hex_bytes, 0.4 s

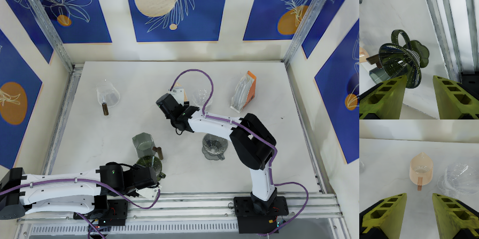R -19 845 573, -6 63 78, 100 0 7, 47. L -154 881 262, 13 92 38, -37 40 -84, 47. Camera 967, -1 86 51, 100 1 0

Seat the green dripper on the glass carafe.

7F78008088077F47F67CB7F88038547F67DE805AA2
